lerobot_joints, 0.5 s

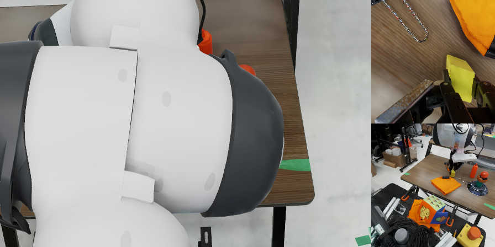R joints -13 43 15 -107 -20 146 -31, 628 18 28, 0 0 -100, -71 70 0, 27. Camera 88 -87 930, 47 0 -88, 1 -100 0
{"j1.pos": -13.5, "j2.pos": 42.5, "j3.pos": 15.1, "j4.pos": -106.5, "j5.pos": -19.9, "j6.pos": 146.5, "j7.pos": -30.8, "grip.pos": 30}

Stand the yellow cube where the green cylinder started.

{"j1.pos": -12.9, "j2.pos": 43.6, "j3.pos": 14.7, "j4.pos": -104.9, "j5.pos": -19.0, "j6.pos": 146.3, "j7.pos": -31.7, "grip.pos": 0}
